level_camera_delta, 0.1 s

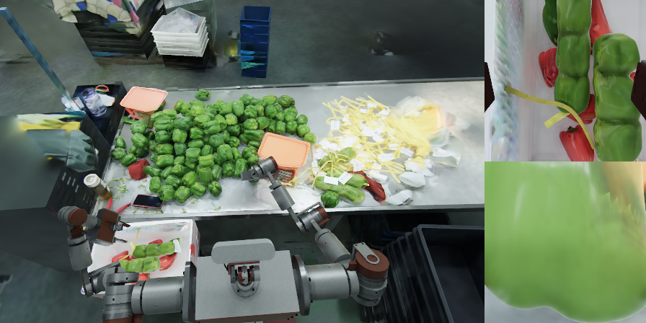R 33 1313 791, -5 90 43, 100 2 9, 64. L -605 1229 428, 44 90 4, 7 1 -100, 72. Camera 1368, -2 82 57, 100 3 0

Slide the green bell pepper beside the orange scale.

R507502500499503498460 L500500500500500500499
